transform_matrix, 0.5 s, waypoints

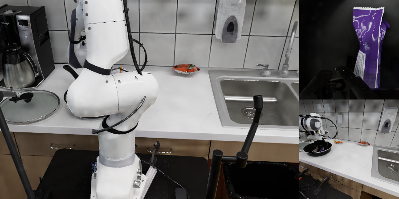R 464 146 211, -1 -1 -100, -28 96 0, 56. Camera -715 -143 950, 85 5 -52, 7 -100 1
matrix: -0.960 -0.281 -0.007 0.464 -0.281 0.960 -0.006 0.146 0.009 -0.004 -1.000 0.211; gripper: 0.056

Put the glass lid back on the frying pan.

matrix: -0.955 -0.297 -0.007 0.462 -0.297 0.955 -0.001 0.149 0.007 0.002 -1.000 0.281
